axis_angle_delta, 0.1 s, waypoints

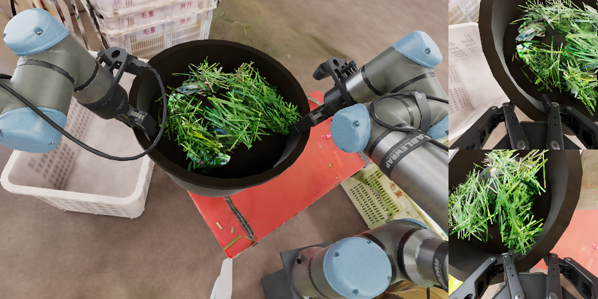R 348 -353 272, 15 38 -91, 46 -85 -28, 62. L 396 43 280, 6 -38 -92, -64 -72 26, 62. Camera -2 -3 857, 46 -21 -86, -21 -97 12

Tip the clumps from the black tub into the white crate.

right position: 1.3 1.3 0.0; rotation: -0.69 -0.64 0.34 0.9; gripper: 2.2
left position: 1.3 1.3 0.0; rotation: -0.89 -0.46 0.05 1.1; gripper: 2.1
